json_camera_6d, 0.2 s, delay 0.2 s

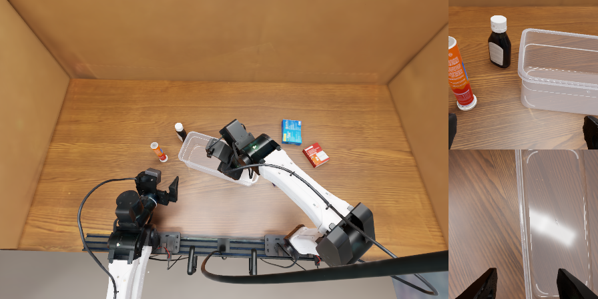R 4 54 733, -36 23 91, 38 -85 36, 44. L -206 94 757, 28 -63 72, 96 20 -20, 90. Camera 874, -2 -41 -91
{"right": {"position": [0.004, 0.054, 0.733], "rotation": [-0.854, -0.473, -0.218, 0.379, -0.852, 0.361], "gripper": 0.044}, "left": {"position": [-0.206, 0.094, 0.757], "rotation": [0.014, -0.747, -0.665, 0.959, 0.199, -0.204], "gripper": 0.090}}

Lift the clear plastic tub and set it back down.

{"right": {"position": [-0.010, 0.056, 0.746], "rotation": [-0.888, -0.396, -0.235, 0.288, -0.876, 0.387], "gripper": 0.044}, "left": {"position": [-0.206, 0.094, 0.757], "rotation": [0.014, -0.746, -0.665, 0.959, 0.199, -0.204], "gripper": 0.090}}
